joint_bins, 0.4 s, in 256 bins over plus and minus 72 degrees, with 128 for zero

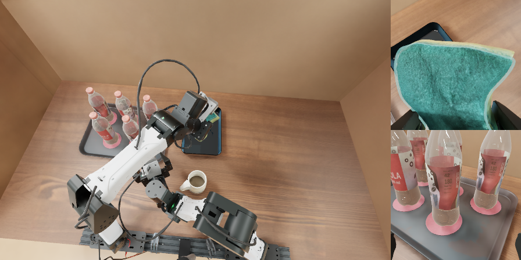R joints 67 116 51 53 36 5, 288 172 140, 85 49 -17, 50 -86 2, 97. L joints -36 104 103 -49 -1 0, 398 -30 269, 53 -37 -77, -57 -82 0, 55. Camera 26 -20 895, 48 2 -88, 8 -100 2

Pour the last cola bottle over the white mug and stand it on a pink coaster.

127 110 110 129 121 127 254 130 143 136 126 128 127 78
